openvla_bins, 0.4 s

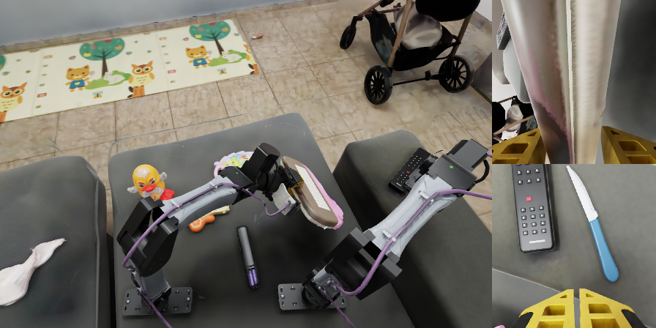R 472 76 739, 38 22 90, 62 66 -42, 0. L 150 71 833, 80 19 56, -50 72 48, 36. Camera 935, 1 -54 -84

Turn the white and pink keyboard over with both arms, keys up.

128 128 128 128 128 128 0 128 149 154 135 143 125 0
